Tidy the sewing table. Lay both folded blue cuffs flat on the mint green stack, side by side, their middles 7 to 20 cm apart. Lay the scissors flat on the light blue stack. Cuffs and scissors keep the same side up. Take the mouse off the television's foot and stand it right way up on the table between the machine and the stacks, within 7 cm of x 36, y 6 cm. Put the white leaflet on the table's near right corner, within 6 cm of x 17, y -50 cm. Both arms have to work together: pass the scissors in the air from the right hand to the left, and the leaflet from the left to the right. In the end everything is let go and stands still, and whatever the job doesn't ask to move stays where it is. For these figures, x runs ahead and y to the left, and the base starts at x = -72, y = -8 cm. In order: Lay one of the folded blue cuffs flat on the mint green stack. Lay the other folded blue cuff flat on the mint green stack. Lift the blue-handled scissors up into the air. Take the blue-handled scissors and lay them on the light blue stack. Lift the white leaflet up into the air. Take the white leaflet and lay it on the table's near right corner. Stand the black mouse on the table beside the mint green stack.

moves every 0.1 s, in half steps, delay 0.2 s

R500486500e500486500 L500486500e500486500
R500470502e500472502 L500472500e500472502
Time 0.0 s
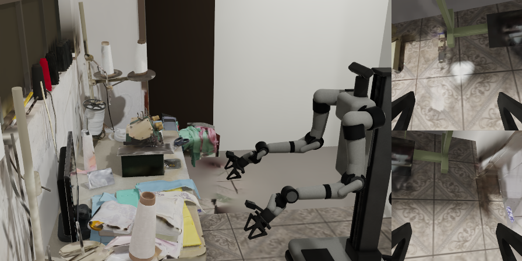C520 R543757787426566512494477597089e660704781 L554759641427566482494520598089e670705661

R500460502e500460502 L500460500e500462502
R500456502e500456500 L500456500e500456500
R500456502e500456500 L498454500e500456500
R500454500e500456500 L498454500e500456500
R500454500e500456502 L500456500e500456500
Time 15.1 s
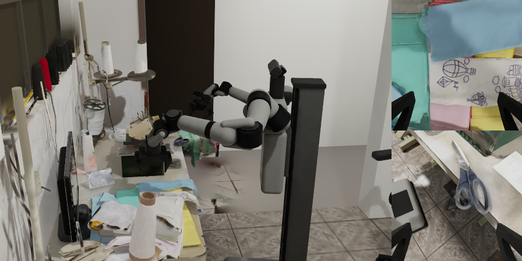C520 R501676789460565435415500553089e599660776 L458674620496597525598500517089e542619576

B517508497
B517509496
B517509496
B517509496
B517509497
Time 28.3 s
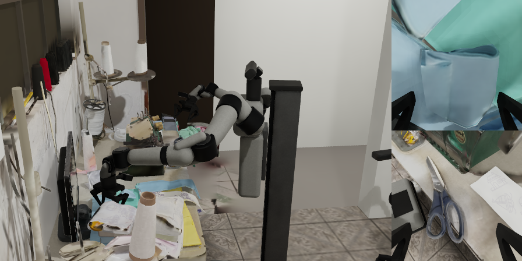C520 R481676785457565437418500557089e578660767 L420701596500600500581500442088e505630576

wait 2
L500502500500500500466
L500502500500500500466
L498500500500500502479
L500500500498500500490
L500498500498500500490
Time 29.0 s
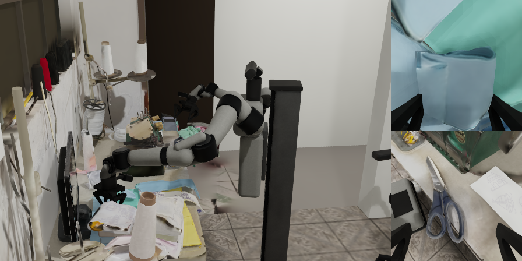C520 R481676785457565437418500557089e578660767 L420702596500600500581500442066e505630576

L500498500498500500490
L500478498
L500458500
L504442499500496500490
L504432499500490502490
L510448498498478502490
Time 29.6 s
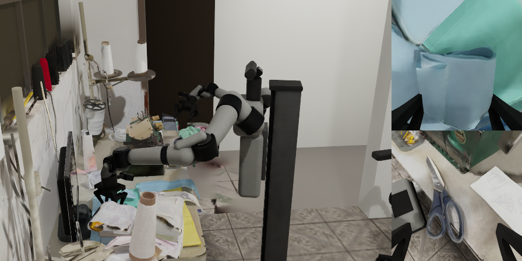C520 R481676785457565437418500557089e578660767 L421700597501600500581499442066e506629575

L518470499498470500490
L526484500500464500490e523458490
L528486500502458500490e525458490
L524478500500456502490
L519470503499456506490
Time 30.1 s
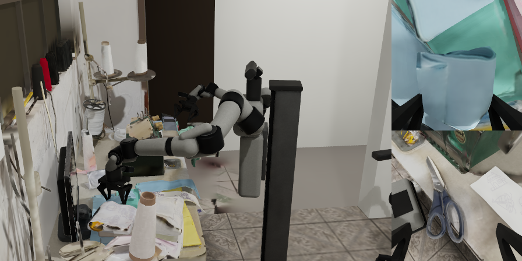C520 R481676785457565437418500557089e578660767 L426694597502600500592498460066e510622573

L523478504501460504490
L525486504500464502490
L518498501500472502490
L511506504500478502490
L505520503500486502490
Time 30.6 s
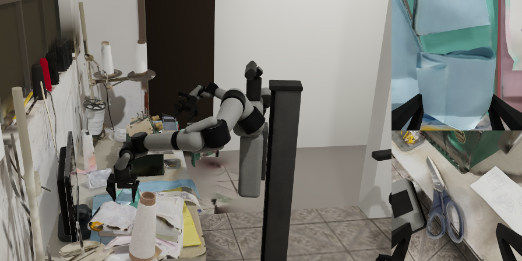C520 R481676785457565437418500557089e578660767 L434693597502600500600498499066e515616571

L503532506502494502490
L503534506
L501528508
L495508505
L494496503
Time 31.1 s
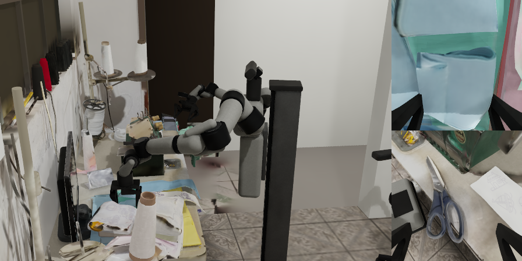C520 R481676785457565437418500557089e578660767 L435700597501600500600499507066e515618571

L494492503
L494492503
L494490503
L494490503
L494492503
L496494503
L498496502
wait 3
R498514490500496500500 L500496500500500500514
R499528482500490500500 L500496500500500500514
R501554467502484500500 L500478500500500500511
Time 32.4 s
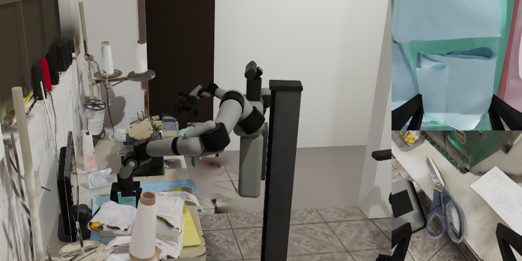C520 R481676785457565437417500556089e579659767 L435702597501600501600499507067e515619571

R502568461502482500500e509486505 L500460500
R502566459502482498500e507480507 L503432506
R502558463501482496500 L505414505
R499538478502488500500 L506414511
R498522486502494500500 L510426513
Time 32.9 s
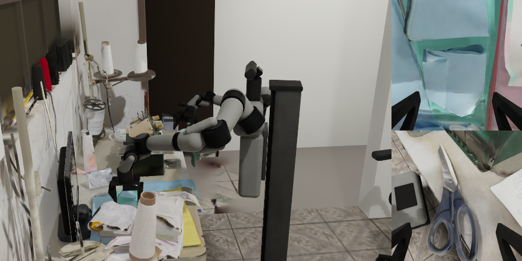C520 R482690776467566432410500544089e580658768 L436694599501600501600499507078e516616571

R497508494 L514452512
R498504498 L511468506
L506484501
L506492499
L506498497
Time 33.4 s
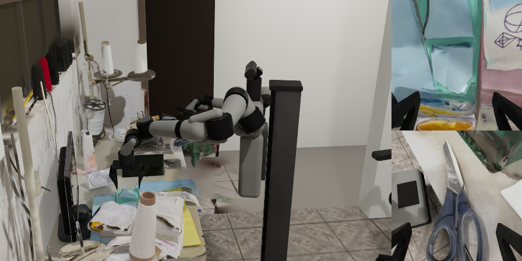C520 R481694774470566431408501540089e579658768 L437681602500600501600500507078e518610571

L506498499
L506498499
L504498499
L504498497
L502498498
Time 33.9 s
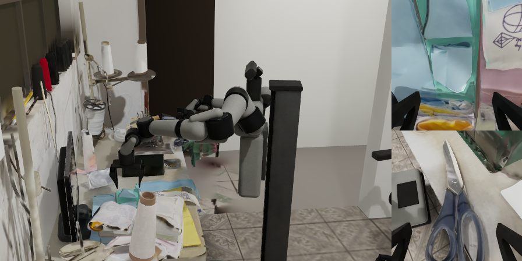C520 R481694774470566431408500540089e579658769 L437681602500600501600500507078e518609571

hold
hold
hold
R500514502
R501528506
R501534508
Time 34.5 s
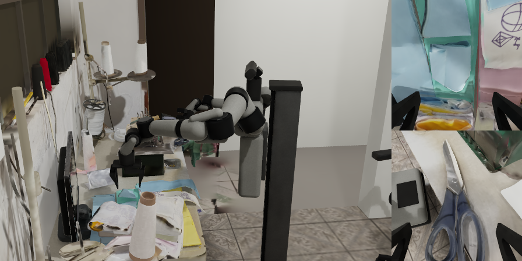C520 R481695774470566431408500540089e579658769 L437681602501600501600499507078e518609571

R499530508
R497522505
R497518505
R497506505
R498496502
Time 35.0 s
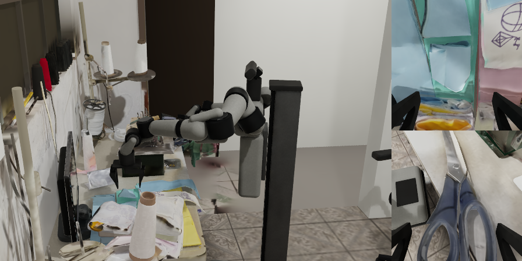C520 R482704774471566431408501540089e578658769 L437681602501600501600499507078e518609571

R498496502
R498496502
R498496502
R498496502
R498496502
R500496502
hold
R500498502500500502469
R500500500500500500469
R500500500500500500482
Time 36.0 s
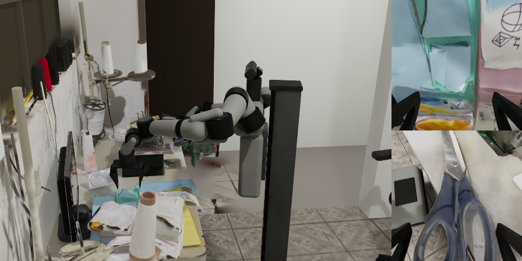C520 R481704774471566431408500540089e578657769 L437681602501600501600499507078e518609571

R500500502500500500482
R500500500500500500482
hold
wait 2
R498476498 L499480504506502499478
R498454498 L497462509512502500478
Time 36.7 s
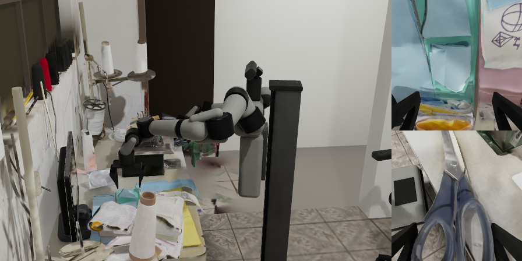C520 R481704775470567431408500540076e578657769 L437681602501600501600499507078e519609571

R494424491501494504490 L494430513521504503488
R496410472499486508490 L494408513527506502500
R500424451496474515490 L495388519533508503500
R504440439497464519490 L496380523537508502500
R506434420497460521490e499484504 L501380534536508500500
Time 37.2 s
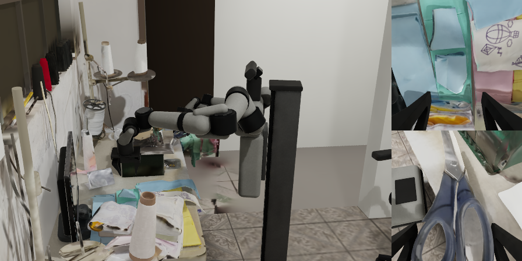C520 R480691773471567431406496535076e578656769 L437667606502598518600498503054e521605570

R504418412498460523490e499480506 L507384543535508501500
R500394411501472516490 L518396564531508501500
R498384411501482508490 L526404575527506502500
R494372414501492506490 L538422587518504501500
R495374416 L548434598512504502500
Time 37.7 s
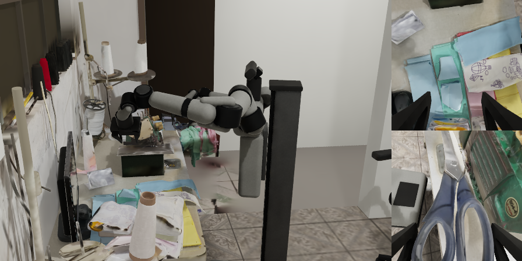C520 R480672754481563425402481509076e577654770 L439639618504588547600498496054e524599570

R489384407504496499490 L548452596507502505500
R482390400508496499490 L544466588
R477406382511494494490 L536480575
R472420375513494492490 L532486564
R470442373515494490490 L521492541
